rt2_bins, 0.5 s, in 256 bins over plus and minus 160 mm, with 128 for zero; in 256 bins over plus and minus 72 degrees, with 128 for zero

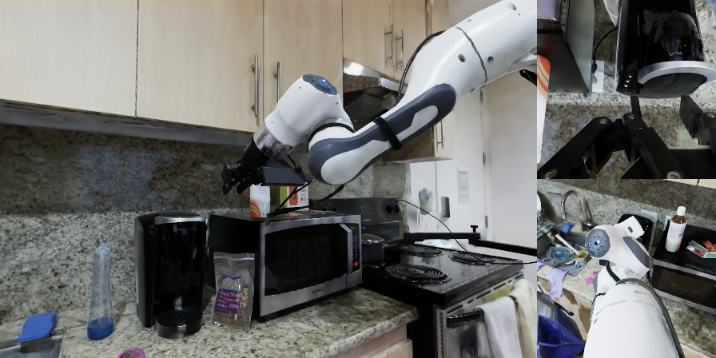R 730 -37 383, 78 -28 -56, 33 94 0, 40. Camera 316 536 375, 48 -88 5, -88 -48 0

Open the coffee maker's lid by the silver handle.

0 140 168 121 127 125 130 254
